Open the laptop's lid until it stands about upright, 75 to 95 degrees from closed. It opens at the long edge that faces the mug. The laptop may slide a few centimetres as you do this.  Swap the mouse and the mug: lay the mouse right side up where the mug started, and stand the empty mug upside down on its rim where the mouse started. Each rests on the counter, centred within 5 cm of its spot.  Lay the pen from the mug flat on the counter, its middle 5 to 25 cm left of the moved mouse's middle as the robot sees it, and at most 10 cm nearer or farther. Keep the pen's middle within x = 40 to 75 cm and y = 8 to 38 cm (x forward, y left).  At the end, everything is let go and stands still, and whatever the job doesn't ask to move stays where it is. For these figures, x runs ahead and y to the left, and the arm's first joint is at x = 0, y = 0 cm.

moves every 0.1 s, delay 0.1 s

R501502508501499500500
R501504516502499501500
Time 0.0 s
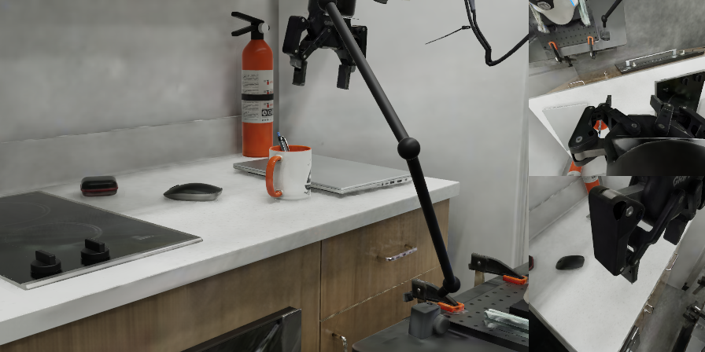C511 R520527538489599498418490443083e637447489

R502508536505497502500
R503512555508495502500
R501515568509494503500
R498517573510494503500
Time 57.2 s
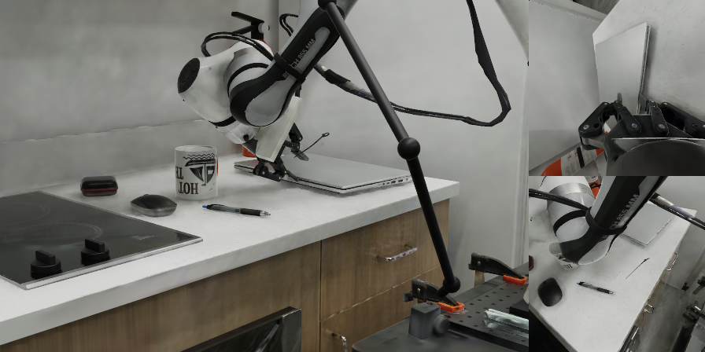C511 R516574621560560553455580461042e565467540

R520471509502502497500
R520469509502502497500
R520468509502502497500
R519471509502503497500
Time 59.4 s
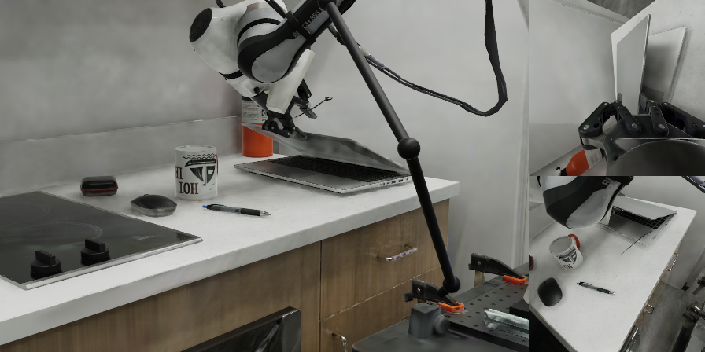C511 R521551628559560554455580461042e575458536

R552452527499503498500
R554455530497502501500
R555459531496502503500
R555465531494501506500
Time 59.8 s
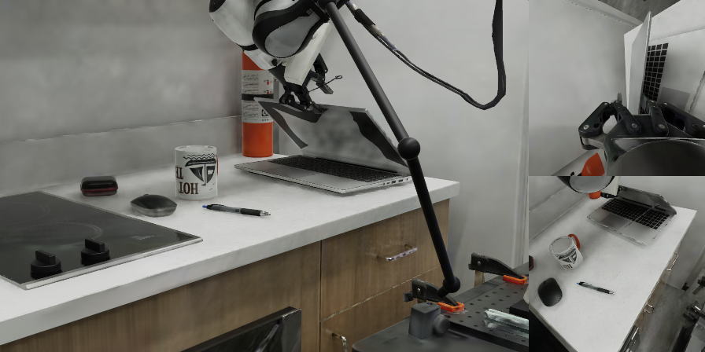C511 R531539636560561552454579460042e582454536

R554470530492501508500
R554476529491501509500
R554481529491501509500
R549487525492501508500
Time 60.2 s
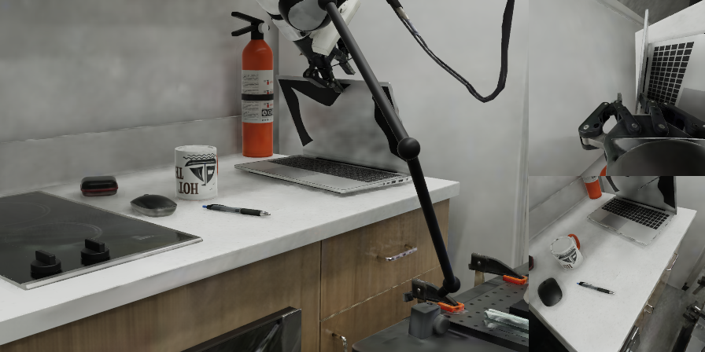C511 R543529647555569548448573455042e591449535

R542493520493501507500
R532497511494502505500
R523500504495502504500
R516501499496501502500
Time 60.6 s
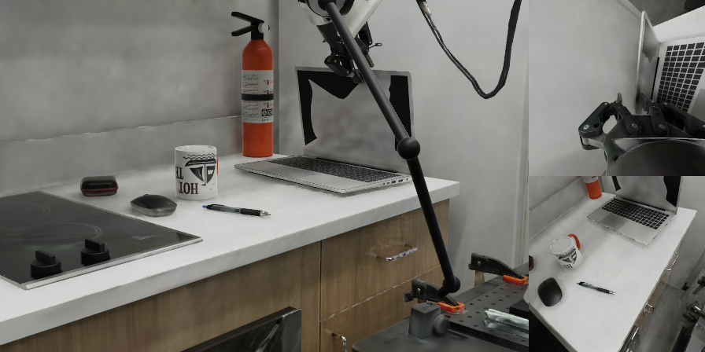C511 R554526655550575544443566451042e596448536

R511502496497501501500
R510502495
R509502495
R509502495
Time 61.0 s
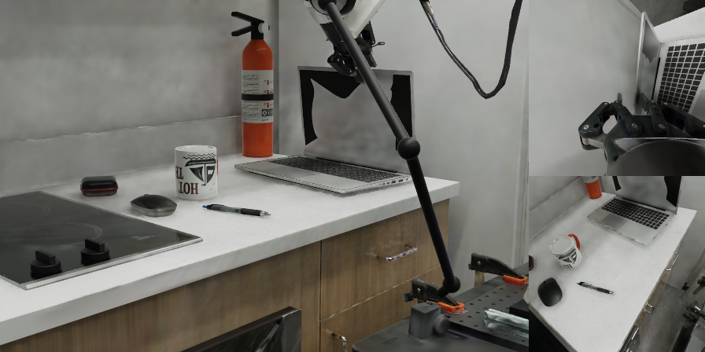C511 R555526656549576543443565451042e596448536

R509502495
R509502495
R507501495
R505500496
R502500497
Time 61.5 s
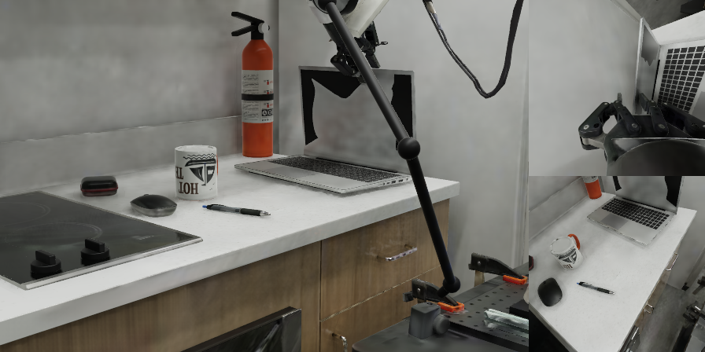C511 R557526655549577542442564450042e597447535

R500499498
R498499499
R498499500
R497499500
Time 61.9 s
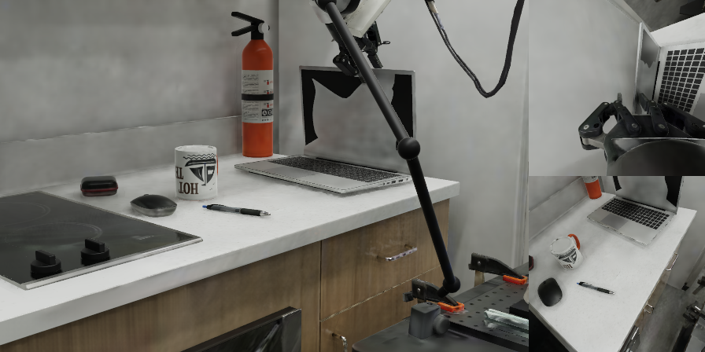C511 R558527654549577541442564450042e598447535

R497499500
R497499500
R497499500
R497499500
R497499500
R497499500
R497499501
R498499501
R498499501
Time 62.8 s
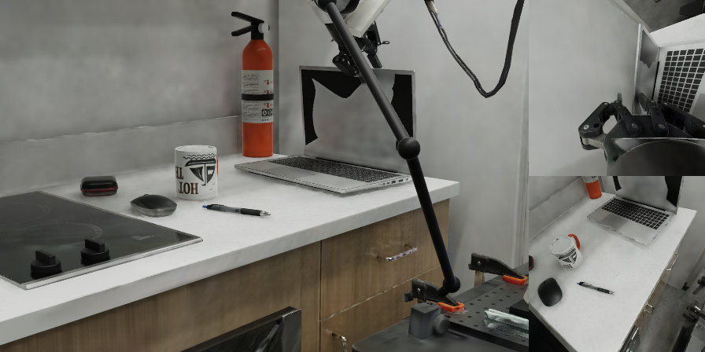C511 R557526654549577541442564450042e598447535

hold
hold
hold
hold
R495494497500501501540
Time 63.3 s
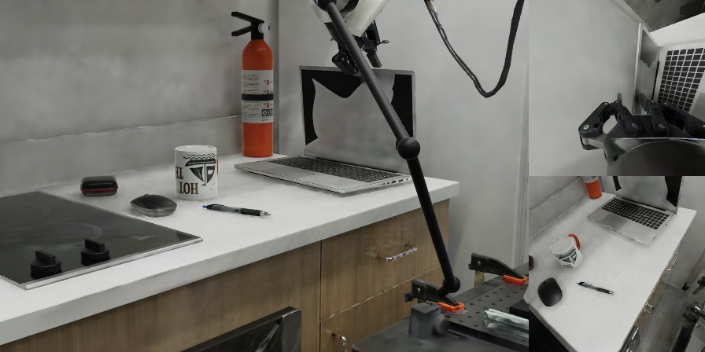C511 R557526654549577541442564450042e598447535

R491486493499501502540
R480478482497501505539
R471472472496501507530
R465487458494501508521
